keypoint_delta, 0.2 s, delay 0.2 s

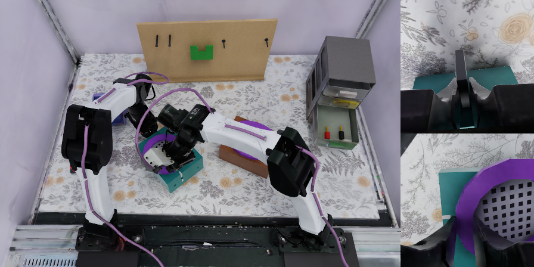R -92 859 378, -46 85 -26, -64 -10 77, 20. L -191 929 523, 2 100 4, 81 -4 59, 12. Camera 972, -1 87 50, 100 2 0

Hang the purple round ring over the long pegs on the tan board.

R492501498491500515516504483 L507500504491500495511499507
